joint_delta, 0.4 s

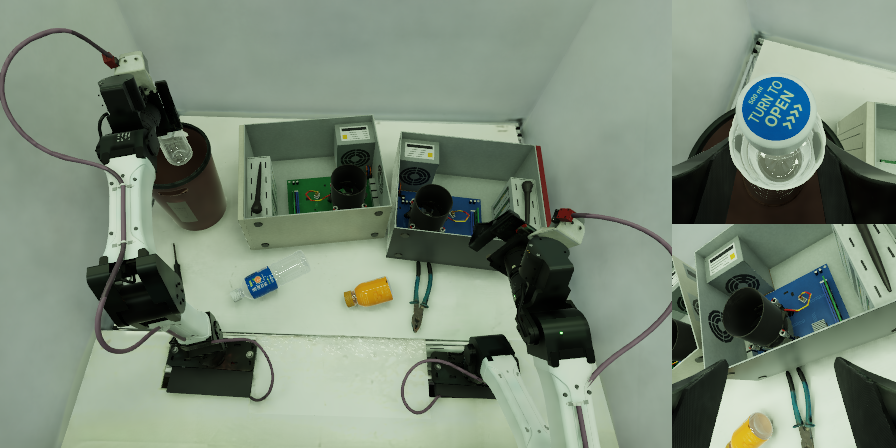R joints 9 29 50 -45 14 34, 209 -293 282, 92 -11 -38, -28 -86 -43, 88. L joints 17 86 89 -27 0 -2, 438 437 336, 87 27 -41, 30 -95 3, 57. Camera -170 11 990, 48 3 -88, 6 -100 0

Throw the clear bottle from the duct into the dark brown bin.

L510461355651499514488
